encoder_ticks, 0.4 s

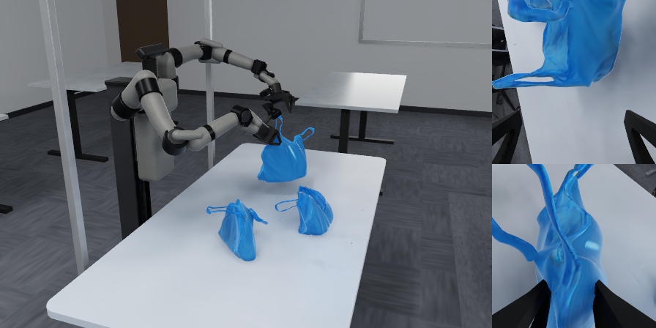R joints -40 19 -45 -109 51 54 4, 487 133 242, 41 68 -61, 84 -54 -3, 34. L joints -88 76 -82 -93 19 -14 -52, 458 290 322, 36 -36 -86, -89 16 -43, 89. Camera 1002 -1654 820, -32 88 -34, 94 34 0
1588,2260,1531,804,2629,2664,2099,34,1050,2914,1116,994,2260,1884,1456,89

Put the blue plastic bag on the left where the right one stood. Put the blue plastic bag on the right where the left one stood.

1621,2159,1493,880,2545,2646,2108,27,1043,2934,1126,1015,2233,1839,1443,90
